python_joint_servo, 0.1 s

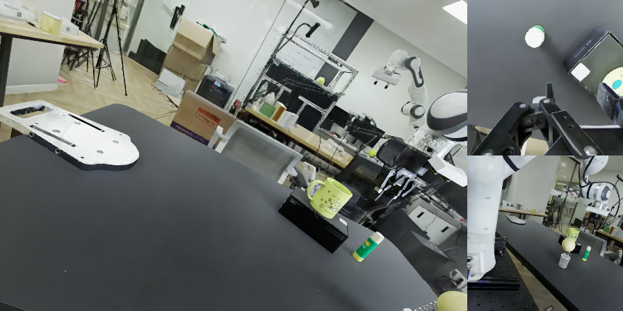R joints -13 42 23 -80 -17 117 -14, 720 47 201, -2 -2 -100, -45 89 -1, 48. Camera 12 474 343, 93 3 -36, 21 -85 48
arm.servo_j([-0.226, 0.730, 0.402, -1.388, -0.302, 2.045, -0.240])
arm.gripper.move(0.048)

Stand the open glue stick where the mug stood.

arm.servo_j([-0.284, 0.680, 0.395, -1.507, -0.270, 2.142, -0.212])
arm.gripper.move(0.055)
